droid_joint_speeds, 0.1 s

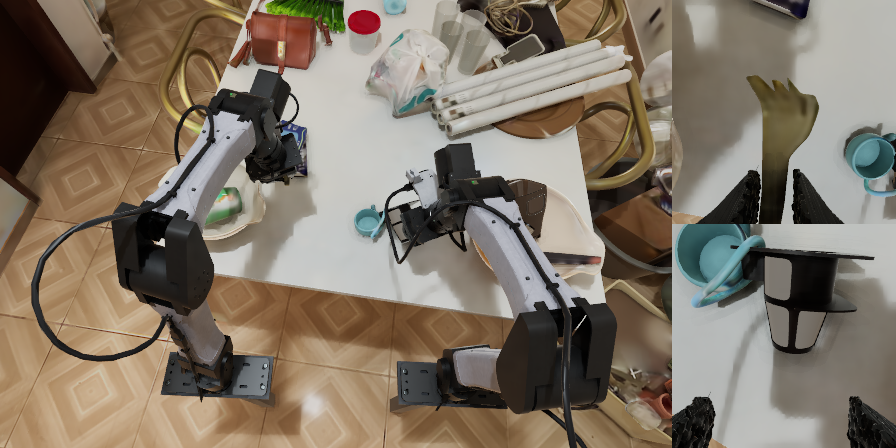R joints 9 79 60 -53 -7 -16, 288 -164 129, 28 17 -95, 43 -90 -3, 65. L joints -14 102 94 -67 6 -35, 373 117 175, 22 -17 -96, 30 -93 23, 19. Camera -91 6 858, 46 0 -89, 4 -100 1

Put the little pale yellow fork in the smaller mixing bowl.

[-0.01, 0.00, 0.01, -0.01, -0.02, -0.02, 0.30, 0.28, 0.14, 0.19, -0.16, 0.15, -0.40, 0.86]
